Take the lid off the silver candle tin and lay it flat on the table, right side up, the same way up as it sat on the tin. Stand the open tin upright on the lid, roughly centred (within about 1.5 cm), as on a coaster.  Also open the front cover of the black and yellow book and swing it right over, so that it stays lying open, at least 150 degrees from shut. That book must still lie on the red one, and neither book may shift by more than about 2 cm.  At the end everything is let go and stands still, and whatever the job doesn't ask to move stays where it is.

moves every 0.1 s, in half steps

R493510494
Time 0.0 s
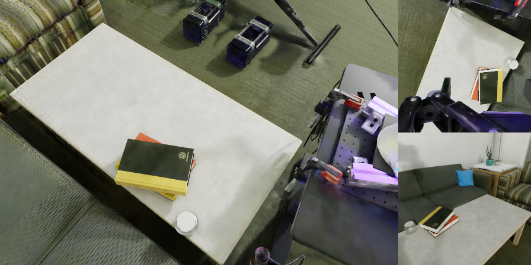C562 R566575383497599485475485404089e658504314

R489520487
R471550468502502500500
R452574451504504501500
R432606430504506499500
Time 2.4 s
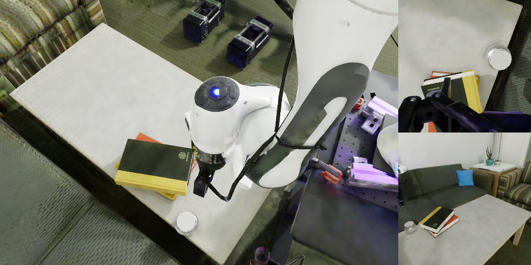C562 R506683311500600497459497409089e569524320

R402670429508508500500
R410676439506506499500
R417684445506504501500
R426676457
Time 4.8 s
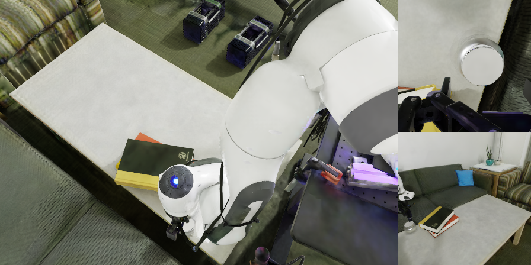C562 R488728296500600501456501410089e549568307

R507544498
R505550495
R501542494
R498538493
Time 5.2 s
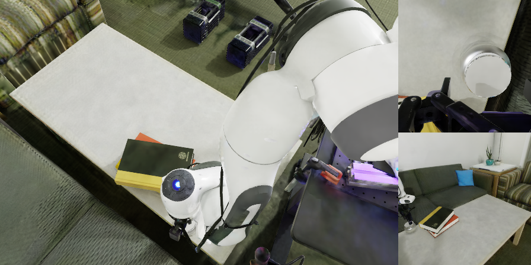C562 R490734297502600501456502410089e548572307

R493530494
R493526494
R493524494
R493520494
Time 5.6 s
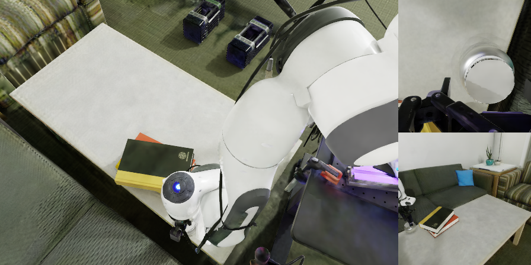C562 R490737297502600501456502410089e548576306

R493520494
R493520494
R495518495
R495514495
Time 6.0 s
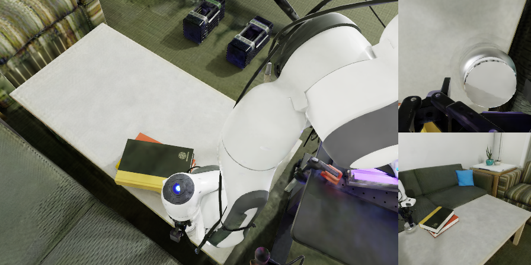C562 R490739297502600501456502410089e548578306

R495510495
R495506495
R495504495
R495502495
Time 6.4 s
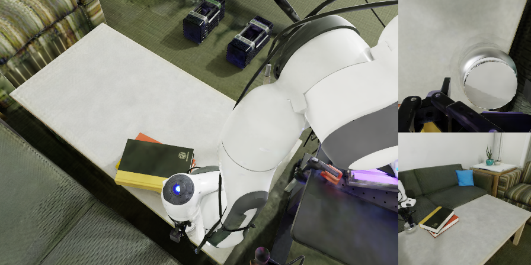C562 R490740297502600501456502410089e548579306

R495502495
R497502495
R497502495
hold
hold
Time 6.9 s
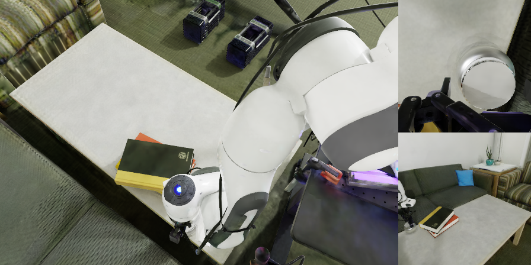C562 R489740296500600501456501410089e548579306

hold
hold
hold
R500498500500498500460
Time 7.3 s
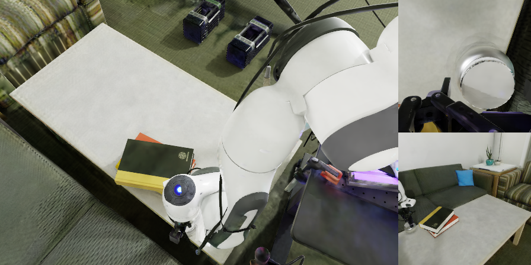C562 R489740296500600500456500410088e548579306

R502498500500498500460
R502498500500498500460
R502498500500498500460
R502500500500498500460
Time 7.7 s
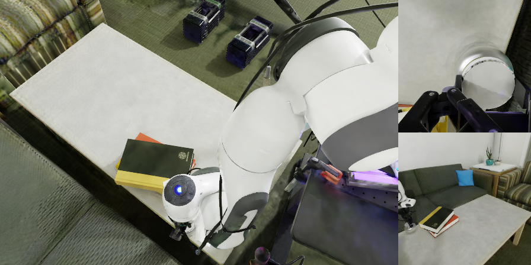C562 R489740296500600500456500410064e548579306

R503500503500498500460
R501500502500498500460
R503500503500500500460
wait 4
R503490503
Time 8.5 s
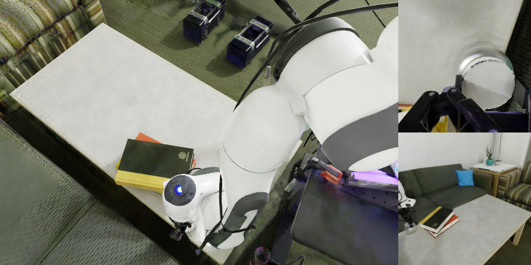C562 R489740296500600500457500410064e548579306

R505478503
R505460503
R507442504
R518416519
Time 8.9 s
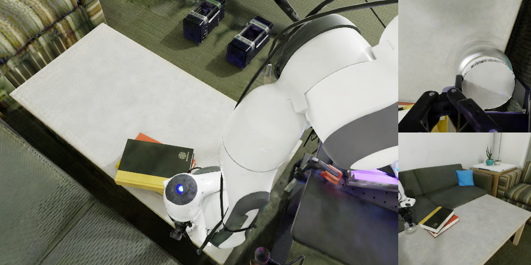C562 R489738296499600500457500410064e548577307

R531396534
R563412573
R592432605
R613460628
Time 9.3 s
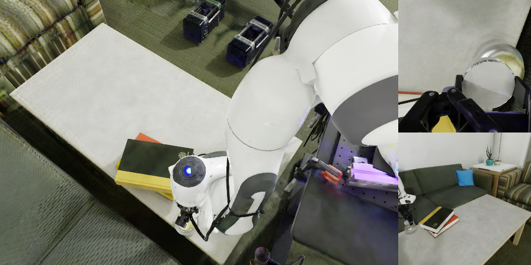C562 R495730305498600500456500410064e548567311

R622480634
R605508612
R584532586
R550558547
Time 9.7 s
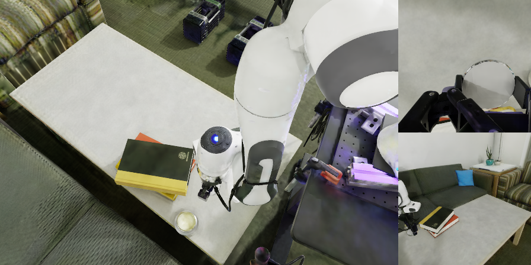C562 R511733323500600501455501411064e548566321

R526582521
R508596502
R491602494
R481586491
